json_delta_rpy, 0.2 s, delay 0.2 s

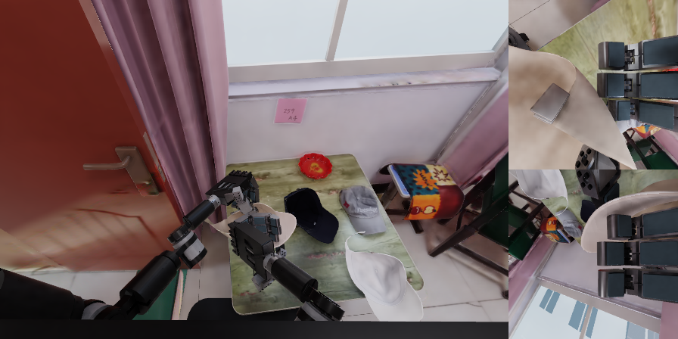R 366 -70 396, 52 -79 -32, -86 -50 -14, 0, tips -114 -75 122, -87 -82 106, -57 -91 105, -34 -107 99. L 518 0 313, -39 -38 -84, 91 1 -42, 0, tips -112 74 123, -91 89 115, -56 90 104, -34 107 98. Base. Camera 43 -2 1076, 66 1 -75, 1 -100 0

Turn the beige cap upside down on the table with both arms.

{"right": {"position": {"x": 0.1, "y": 0.2, "z": -4.3}, "rotation": {"roll": 2.5, "pitch": -1.3, "yaw": 0.3}}, "left": {"position": {"x": 2.0, "y": 2.4, "z": 2.2}, "rotation": {"roll": 2.2, "pitch": -1.4, "yaw": -0.1}}}
